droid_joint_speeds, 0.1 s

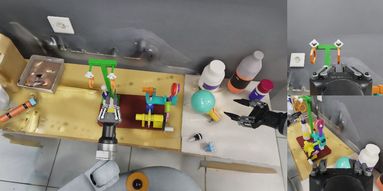R joints -150 37 102 121 55 -15 -40, 340 -383 257, 68 45 -58, 58 -81 5, 61. L joints 48 -54 39 -103 -13 -28 -52, 504 19 244, 90 -28 34, -30 -95 0, 17. Camera 84 -4 991, 45 -10 -89, -23 -97 0

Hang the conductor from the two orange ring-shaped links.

[-0.10, -0.07, -0.03, -0.22, -0.47, 0.64, -0.45, 0.40, 0.27, 0.13, -0.15, 0.01, 0.09, -0.21, 0.12, 0.83]
